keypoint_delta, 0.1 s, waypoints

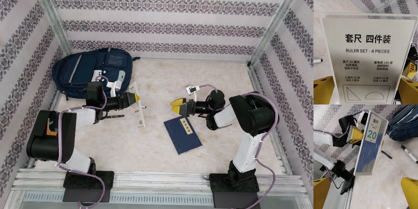R 95 714 476, -100 0 4, 3 70 71, 93. L -85 719 509, 88 28 39, 42 -83 -36, 78. Camera 870, 2 83 56, 100 -3 0

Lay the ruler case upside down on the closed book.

R500507498501499498500502495 L547484518498469428554435460
